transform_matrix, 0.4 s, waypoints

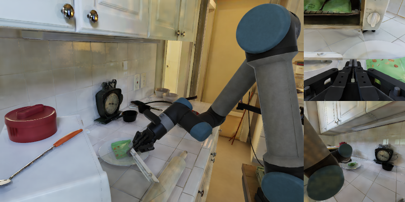R 558 -127 53, 72 39 -57, 47 -88 -1, 1. Camera 511 505 469, -3 -95 -31, -100 1 6
matrix: 0.508 0.471 0.721 0.558 0.265 -0.882 0.390 -0.127 0.819 -0.007 -0.573 0.053; gripper: 0.001

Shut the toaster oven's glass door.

matrix: 0.504 0.471 0.724 0.585 0.270 -0.882 0.386 -0.114 0.820 0.001 -0.572 0.103; gripper: 0.000
